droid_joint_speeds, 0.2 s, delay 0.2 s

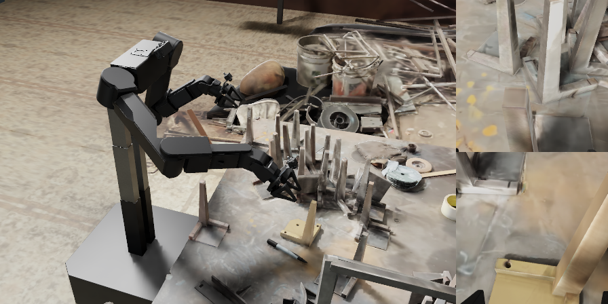R joints -69 30 81 -66 -81 -38 24, 696 -229 178, 82 -2 -57, -2 -100 1, 61. L joints -16 -5 17 140 15 -6 -59, 308 267 209, 91 2 -41, 2 -100 0, 63. Camera 923 -1520 1234, -29 77 -56, 94 35 0

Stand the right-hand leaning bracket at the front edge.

[0.09, 0.17, -0.01, -0.73, 0.16, 0.00, 0.15, 0.53, 0.00, 0.00, 0.00, 0.00, 0.00, 0.00, 0.00, 0.36]
